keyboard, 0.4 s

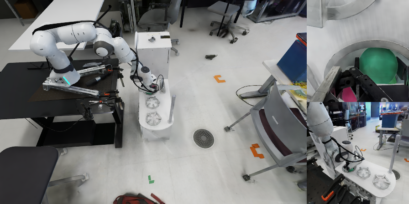R -55 1146 978, 5 99 14, -99 3 15, 60. Camera 1137, -1 80 60, 100 1 0

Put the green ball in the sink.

> z12
